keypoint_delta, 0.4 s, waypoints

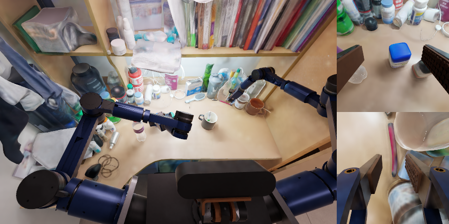R 461 922 730, -10 97 22, 52 -14 84, 33. L -65 793 496, -35 65 67, 89 0 46, 74. Camera 985, 0 83 56, 100 0 0

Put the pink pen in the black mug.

R498516504507498512493502488 L500500501504500502496500498
